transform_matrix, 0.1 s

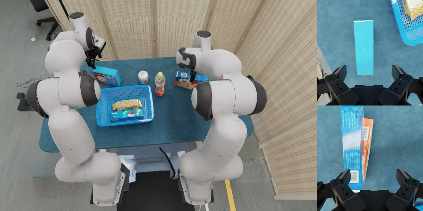R 583 -259 177, 0 1 -100, -98 19 0, 85. L 651 343 233, 0 1 -100, -96 26 0, 85. Camera -120 -35 1100, 47 -1 -89, -1 -100 0
right matrix: -0.190 -0.982 0.001 0.583 -0.982 0.190 0.011 -0.259 -0.011 0.001 -1.000 0.177; gripper: 0.085
left matrix: -0.263 -0.965 0.003 0.651 -0.965 0.263 0.005 0.343 -0.006 -0.002 -1.000 0.233; gripper: 0.085

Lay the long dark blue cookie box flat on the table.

right matrix: -0.207 -0.978 0.002 0.606 -0.978 0.207 0.002 -0.279 -0.002 -0.001 -1.000 0.178
left matrix: -0.262 -0.965 0.002 0.650 -0.965 0.262 0.005 0.343 -0.006 -0.001 -1.000 0.233
